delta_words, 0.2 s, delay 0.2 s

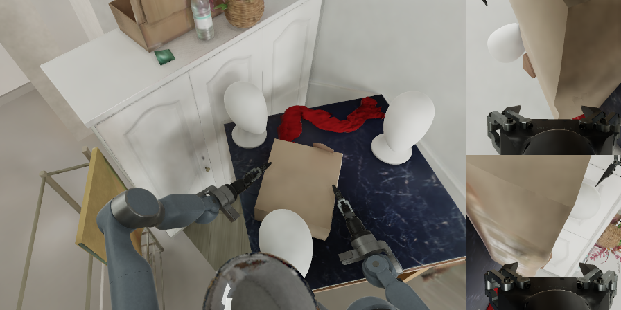R 295 995 525, -24 4 97, -39 -92 -6, 96. L 54 993 635, 76 13 64, -32 93 19, 96. Camera 1117, -6 82 58, 100 8 0

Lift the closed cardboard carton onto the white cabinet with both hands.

R left 16 up 6 away 2 tipaway 1 ccw 1 close 1 L right 17 near 9 tipnear 1 cw 1 tipright 1 close 1
